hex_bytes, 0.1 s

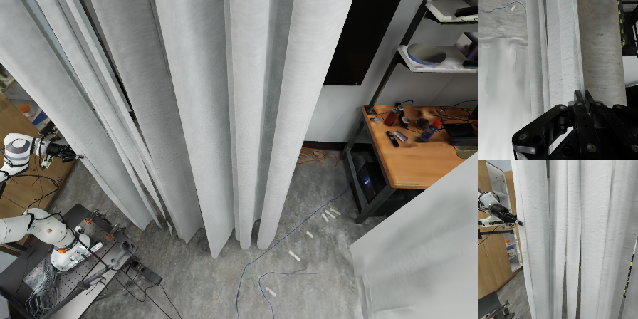R -942 1152 864, 86 51 4, -4 0 100, 7. Camera 2391, 0 81 59, 100 0 0

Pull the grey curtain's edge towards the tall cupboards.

8258057C0800800800FF5
